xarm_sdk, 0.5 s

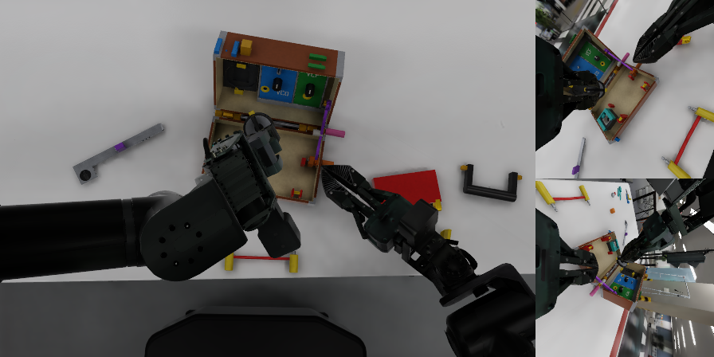R 453 -112 69, 65 67 -35, 72 -70 0, 0. L 509 4 90, 49 -9 -86, -37 88 -31, 7. Camera 303 -1 843, 17 -1 -98, 2 -100 2
right.set_servo_cartesian([453.1, -111.9, 68.9, 179.8, -69.4, 46.1])
right.set_gripper_position(0)
left.set_servo_cartesian([508.7, 3.6, 89.9, -160.5, 23.5, -148.9])
left.set_gripper_position(60)

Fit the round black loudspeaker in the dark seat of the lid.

right.set_servo_cartesian([455.6, -108.0, 24.3, 180.2, -69.6, 46.3])
left.set_servo_cartesian([527.0, 28.8, 83.8, -143.7, 36.7, -138.4])
left.set_gripper_position(0)
